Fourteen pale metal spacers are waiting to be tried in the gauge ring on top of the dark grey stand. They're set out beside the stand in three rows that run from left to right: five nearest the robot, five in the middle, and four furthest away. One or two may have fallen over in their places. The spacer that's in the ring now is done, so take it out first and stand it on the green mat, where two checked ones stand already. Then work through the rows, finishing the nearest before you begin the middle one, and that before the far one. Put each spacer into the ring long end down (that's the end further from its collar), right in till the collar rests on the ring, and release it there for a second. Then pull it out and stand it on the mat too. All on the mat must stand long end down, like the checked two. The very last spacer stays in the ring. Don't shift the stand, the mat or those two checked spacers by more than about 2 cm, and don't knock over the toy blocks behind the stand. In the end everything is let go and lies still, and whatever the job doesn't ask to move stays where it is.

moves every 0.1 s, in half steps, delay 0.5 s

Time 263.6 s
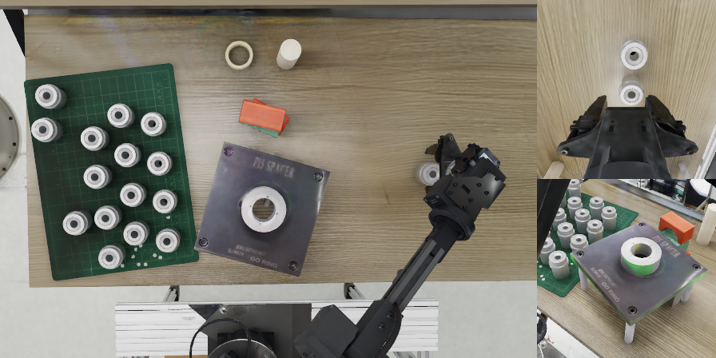C594 R572703244501600500500500600044

hold
hold
R499518492499500502500
R498536486
R495536486
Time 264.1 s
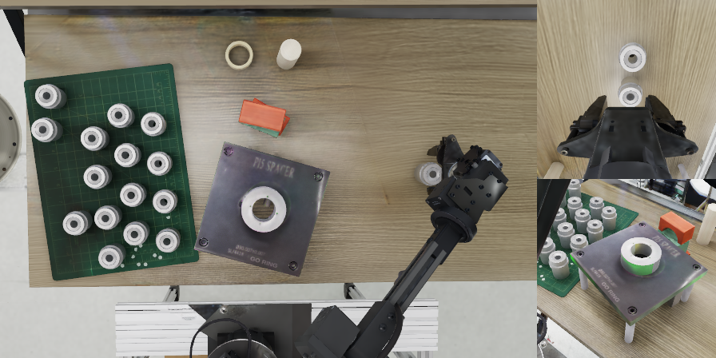C594 R573703244501600501500499600044

R498522493
R498508499499500502460
R498502499499500502460
R498500499499500502470
R498502499499500502472
R498502499500500500472
R500500500500500500472
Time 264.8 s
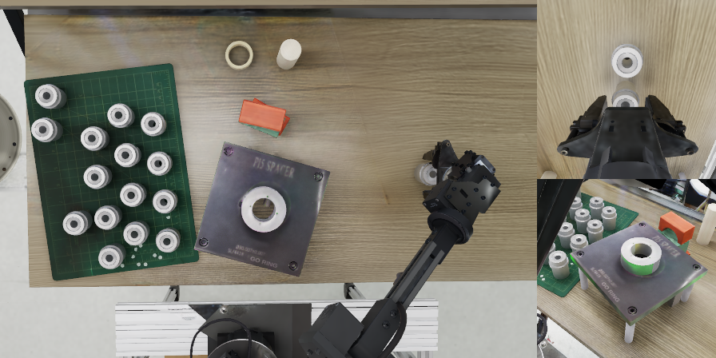C594 R573708242501600500500500600038

R505478506502500497490
R510456517506498492490
R502434514506498492490
R491420506
R469420502506500495490
R450432498508500493490
R436446493504500495490
R426454496
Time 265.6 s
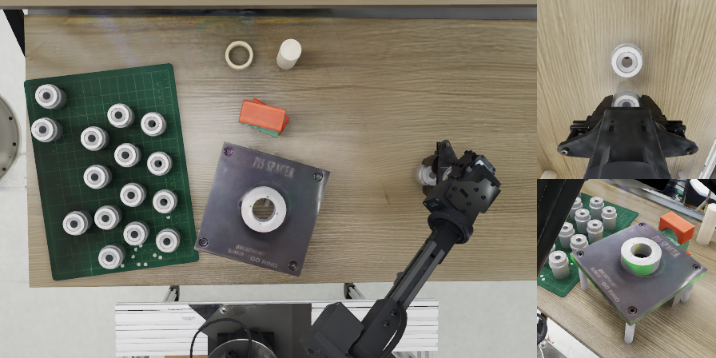C594 R573707242500600500500500600030

R424454496
R426452493
R426454493504498498490
R428454494
R426456493
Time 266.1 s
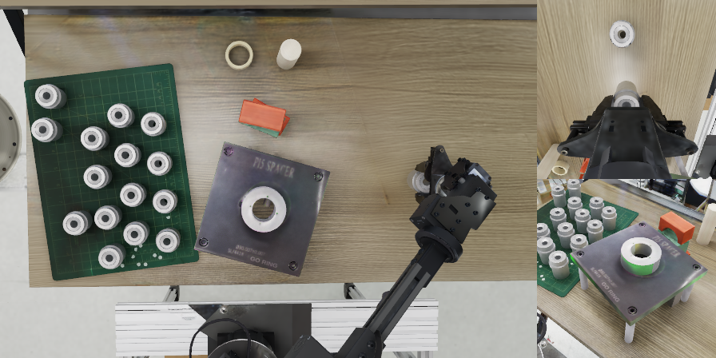C594 R565695240501600501501499600030

R424458492505498496490
R425458490507498498490
R425456490504498498490
R425458490
R424460492504496498490
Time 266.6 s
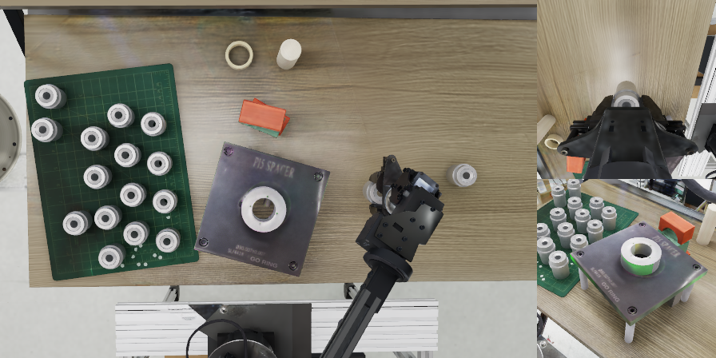C594 R548689237500600500501500600030

R423460491506496499490
R428462490507496498490
R451472492505496496490
R458478494
R461482492
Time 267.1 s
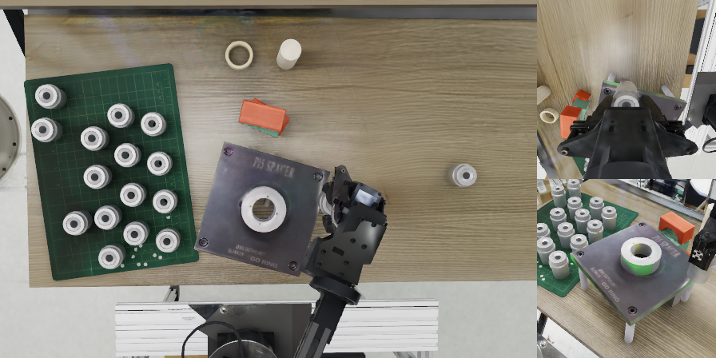C594 R531682234499600500502500600030

R461482492
R468484494
R475486494
R482494494
R489500495
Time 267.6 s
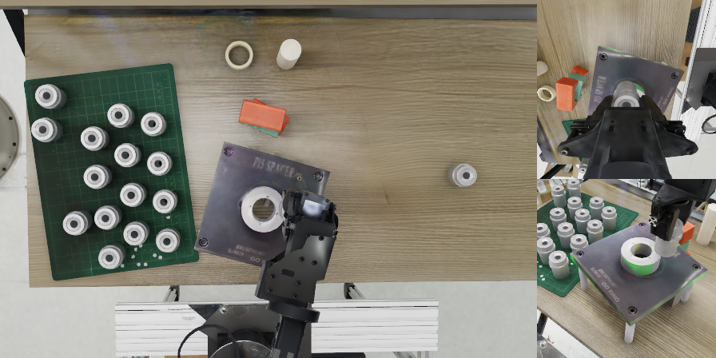C594 R518677233500600501501499600030

R492504497
R491506499
R492504501
R493500500
R494496501
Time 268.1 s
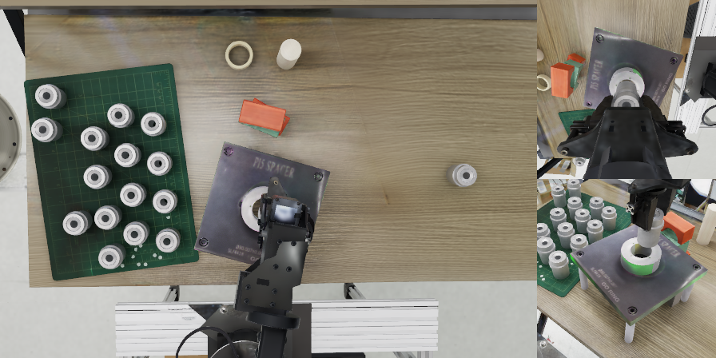C594 R512676232499600501500499600030

R498494503
R499490502
R499492502
R499492502
R499494502
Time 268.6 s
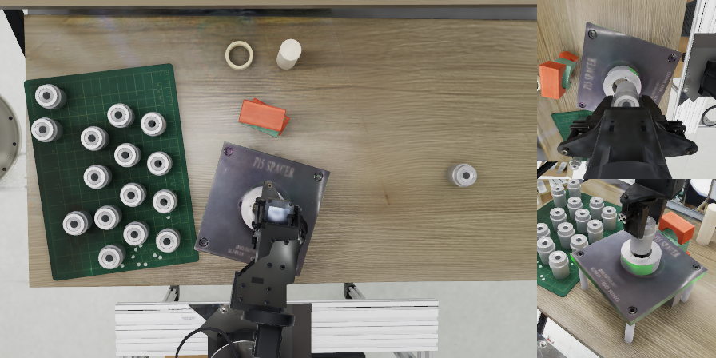C594 R511679230499600499500501600030

R500496500
hold
hold
hold
hold
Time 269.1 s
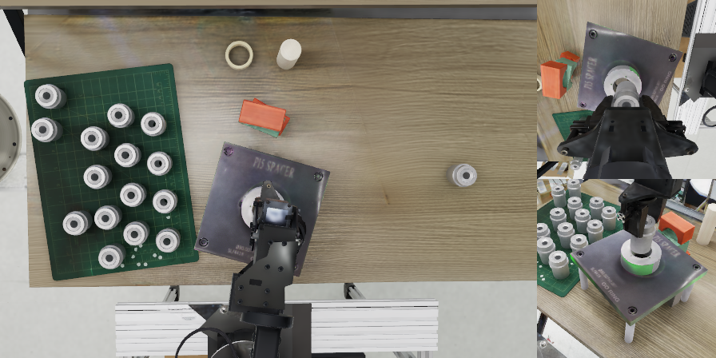C594 R511678230500600500500500600030

R500506500497500500490
R498512499494500501490
R497516498493500502490
R497520498492500501490
R498520499494500501490
R497520500
R498520499
R500520500
R500522500
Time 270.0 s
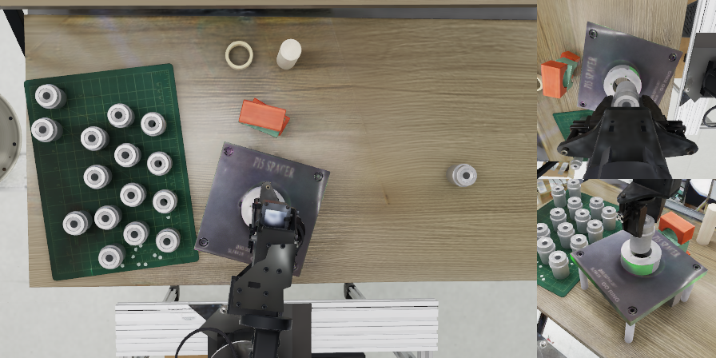C594 R511679230500600500500500600030

R500516500
R500518500
R500520497
R500518497
R500518497493500502490
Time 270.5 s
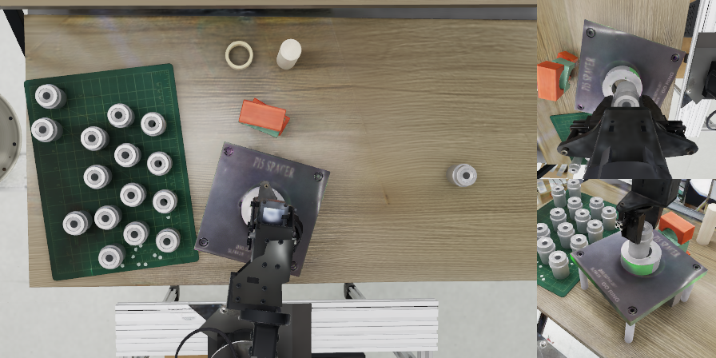C594 R510681231500600501500499600030

R500520497
R500516497
R500516497
R500520497
R500518497
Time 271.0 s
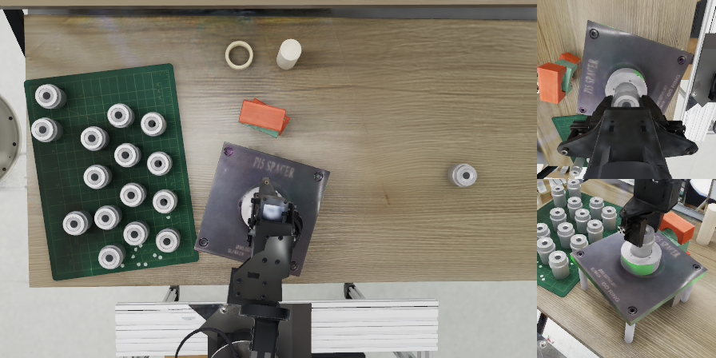C594 R511683232501600502500498600030

R500518497
R500518497
R500516497
R500512497
R500508497
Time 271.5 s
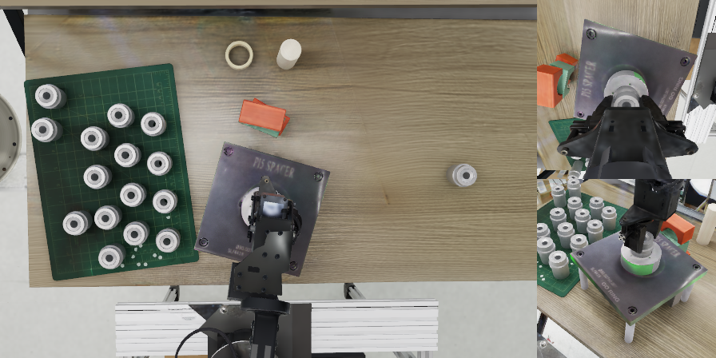C594 R511686232500600501500499600030

R498506499
R500506497
R500506497
R500506497
R500504497
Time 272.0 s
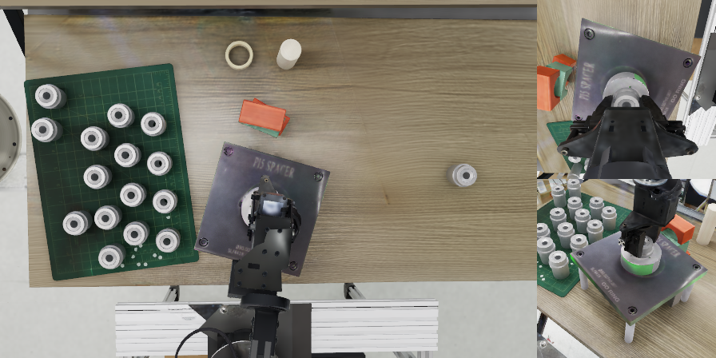C594 R511688232500600501501499600030

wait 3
R500500500500500500516
R502498501500500500516
R500496503500500500514
R500492503
R500492503
R500496503
R499496502
hold
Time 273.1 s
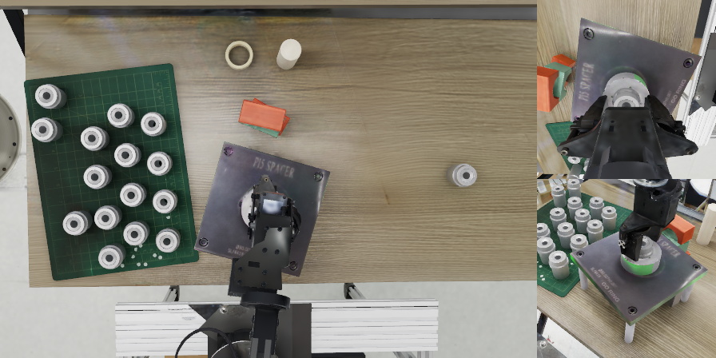C594 R511689232500600500501500600044

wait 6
R500500500500500500460
R500500500500500500460
R500500500500500500470
R500500500500500500472
R500500500500500500472
R502500501500500500472
R499482504503500500490
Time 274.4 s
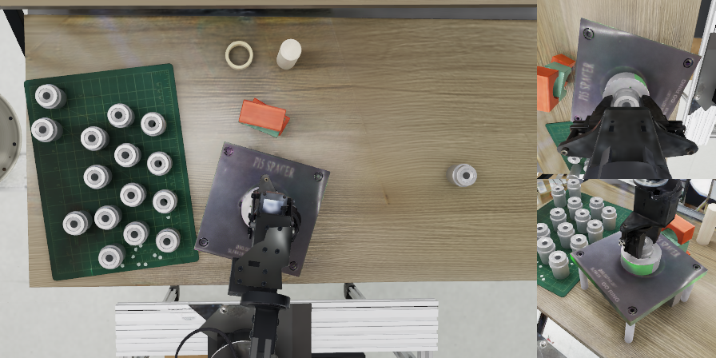C594 R511689232500600500501500600030

R497462508508500499490
R498448503507500500490
R499438504506500499490
R491440513
R482450521
R466478537504496501490
R453504547503492500490
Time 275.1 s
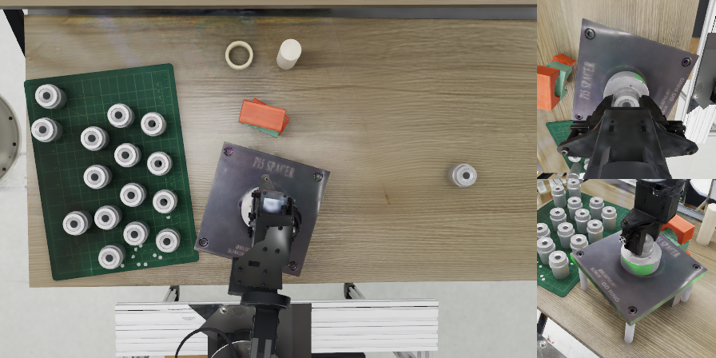C594 R511686232500600499500501600030

R447522553500492500490
R444524553500492500490
R446524557503492500490
R443524558503492500490
R444524556502492501490
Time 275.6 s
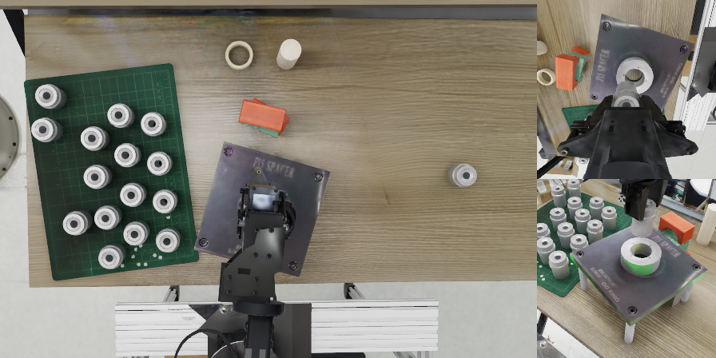C594 R507676236500600501501499600030

R444524556502492501490
R444524556503494500490
R444526556503494500490
R443526555502494501490
R445526554502494501490
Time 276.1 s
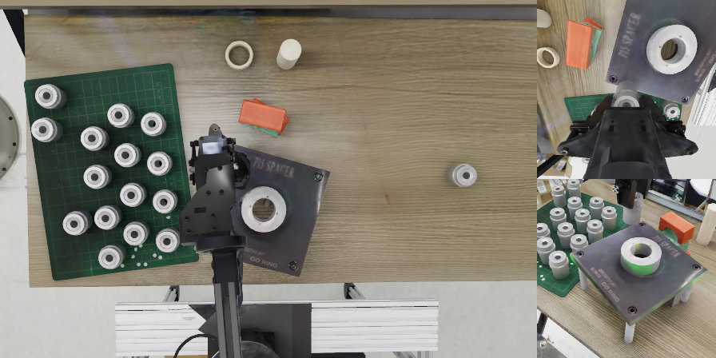C594 R495683248500600498496502600030

R444524553502494501490
R444526553500494500490
R443532550
R449536547500496500490
R466524527
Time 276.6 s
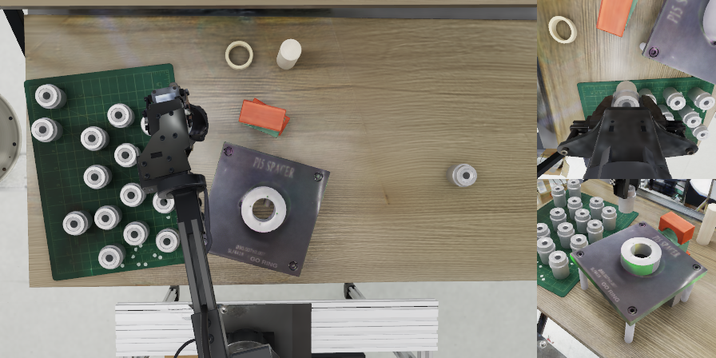C594 R483689260500600498491502600030

R481528513
R489534509
R490534510
R491528506
R492522504
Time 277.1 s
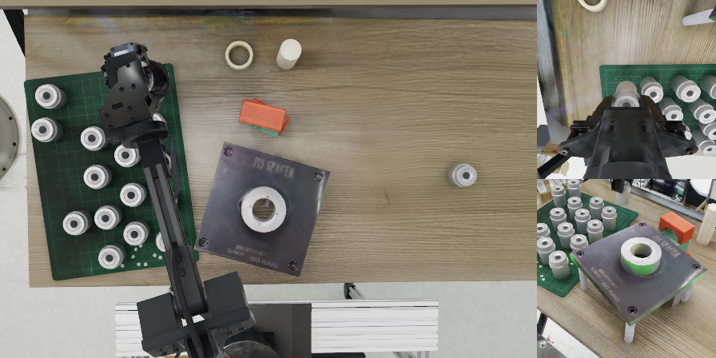C594 R472697272500600498488502599030

R493518502
R493516502
R493514502
R493514502
R493512502
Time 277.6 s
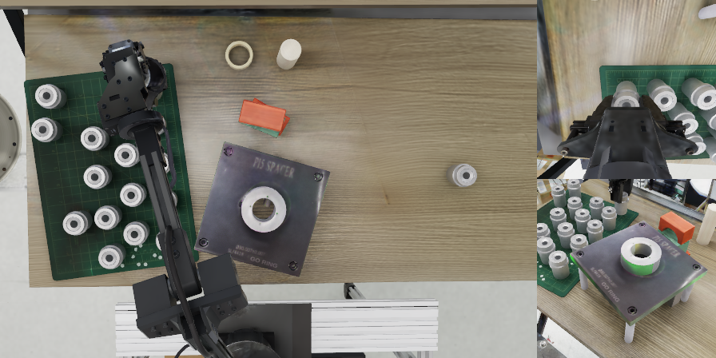C594 R471704273501600496487504599030

R495514504
R495508504
R493502502
R493504502
R493504502
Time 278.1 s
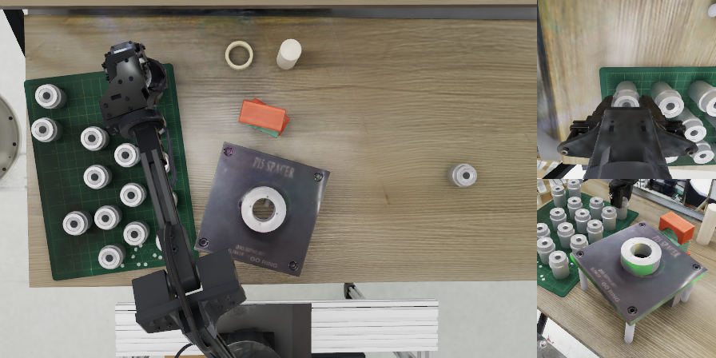C594 R471707274501600497487503599030

R493502502
R495502504
R495502504
R496502499
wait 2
R497502500500498500514
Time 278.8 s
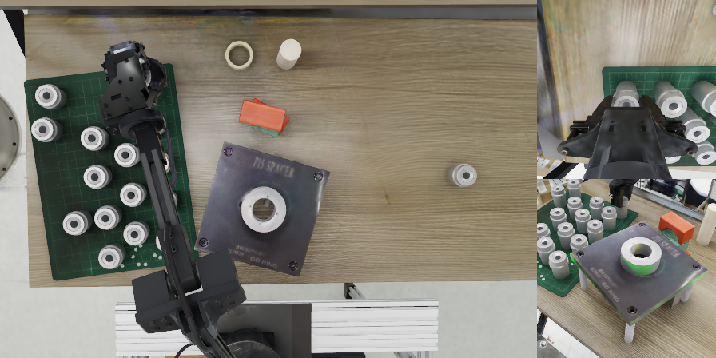C594 R470708275500600499488501599030

R499502502500498500510
R497500500500500500508
hold
R504500498
R506500499
R504468508504502501500
R507436518509504504500
